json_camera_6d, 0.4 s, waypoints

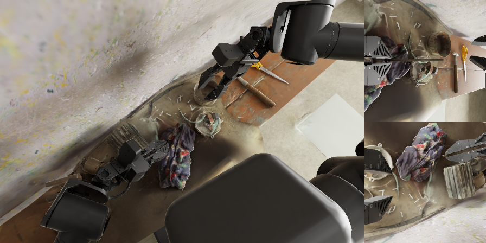R 80 -104 689, -48 46 75, -46 -86 24, 40. L -66 87 706, 54 -30 78, 69 69 -21, 8. Camera 839, 0 -30 -95
{"right": {"position": [0.080, -0.104, 0.689], "rotation": [-0.752, 0.225, -0.620, -0.456, -0.857, 0.242], "gripper": 0.040}, "left": {"position": [-0.066, 0.087, 0.706], "rotation": [0.476, -0.659, -0.582, 0.694, 0.688, -0.212], "gripper": 0.008}}

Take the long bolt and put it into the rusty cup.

{"right": {"position": [0.010, -0.011, 0.635], "rotation": [-0.552, 0.317, -0.772, -0.696, -0.685, 0.216], "gripper": 0.040}, "left": {"position": [-0.066, 0.087, 0.706], "rotation": [0.476, -0.659, -0.582, 0.694, 0.688, -0.212], "gripper": 0.000}}
